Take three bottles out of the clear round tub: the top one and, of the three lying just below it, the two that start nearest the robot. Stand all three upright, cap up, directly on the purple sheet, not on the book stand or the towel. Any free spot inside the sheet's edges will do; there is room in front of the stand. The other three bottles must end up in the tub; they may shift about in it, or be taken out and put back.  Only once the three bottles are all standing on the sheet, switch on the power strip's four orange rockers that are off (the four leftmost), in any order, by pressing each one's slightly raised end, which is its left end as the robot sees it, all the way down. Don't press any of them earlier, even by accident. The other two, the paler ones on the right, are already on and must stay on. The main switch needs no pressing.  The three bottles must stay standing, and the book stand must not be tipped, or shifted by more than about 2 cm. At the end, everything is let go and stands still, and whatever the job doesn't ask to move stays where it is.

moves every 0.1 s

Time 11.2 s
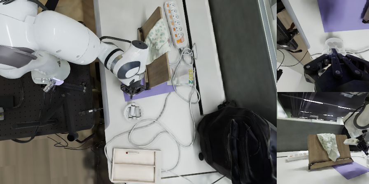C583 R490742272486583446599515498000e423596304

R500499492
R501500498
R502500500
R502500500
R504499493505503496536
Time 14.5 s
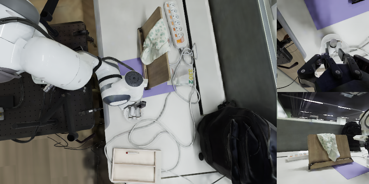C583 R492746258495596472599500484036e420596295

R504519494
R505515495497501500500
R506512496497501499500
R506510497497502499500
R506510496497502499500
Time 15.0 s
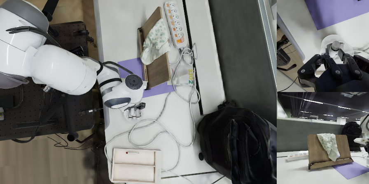C583 R491751257495596472599501485036e424599292

R505510496497502499500
R505509496497502499500
R505506497497502499500
R505503498497502499500
R506501499497501499500
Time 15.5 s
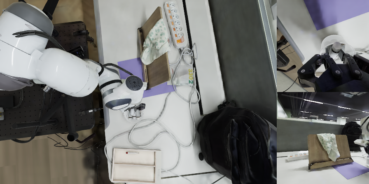C583 R491753256495596472599501485036e425601291

R506500499497501499500
R505500499497501499500
R504500499
R502500499
hold
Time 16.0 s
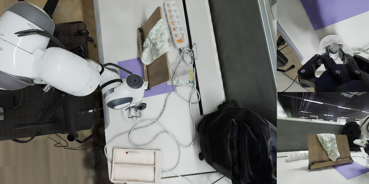C583 R493753256496595470599499484036e426601291

hold
hold
hold
hold
hold
R499500500500500500464
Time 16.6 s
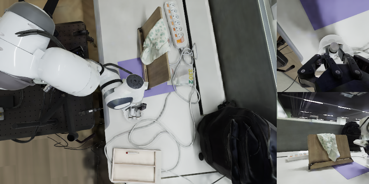C583 R493753256496595470599499484034e426601291

R499500500500500500464
R499500500500500500468
R499500500500500500477
R499500500500500500477
R499500500500500500477
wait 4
R499490501
R499481501
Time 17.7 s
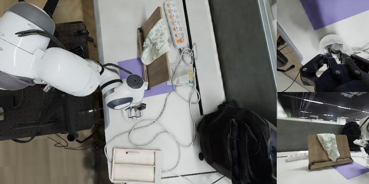C583 R493753256496595469599499484023e426601292

R498469506
R497459512
R494458527501493503490
R490462538502486505490
R488470538502485506490
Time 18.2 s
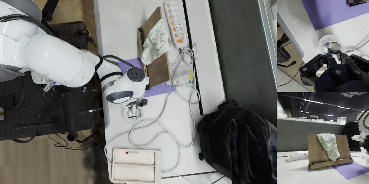C583 R494743262496595469599500488023e421596296

R488479527500467510490
R490486514498450515490
R491491505495436519490
R493493501494430521490
R496494502493428523490
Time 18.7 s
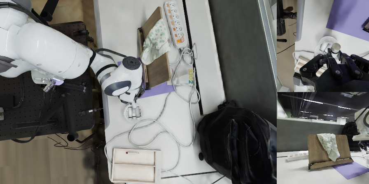C583 R492741266499593462584522550023e417593300

R498493503493427524490
R500493504492427525490
R500492505491428526490
R500492505489429528490
R500492505488429529490
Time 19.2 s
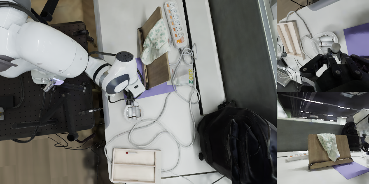C583 R492741265507588453504547588023e417593301

R500492505487430531490
R499492504486431533490
R499491503484432535490
R498491501482433535490
R498491500480434537490
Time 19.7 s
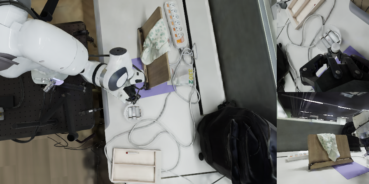C583 R492741266515583446421543544023e417593302

R498491500478435538490
R498491500477437539490
R498491501476438540490
R496496515481456528490
R495501529485474515490
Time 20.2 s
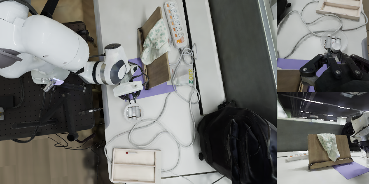C583 R492741267522575438404505471023e418593304

R494504537490486506490
R495514538491492501490
R496522533493495498490
R496527526494497497490
R497525519496499498490
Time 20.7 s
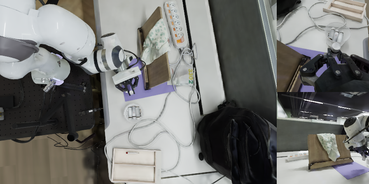C583 R491746278528568432408500461023e424596308

R498524513
R502521508
R504518506
R504517505
R504515505
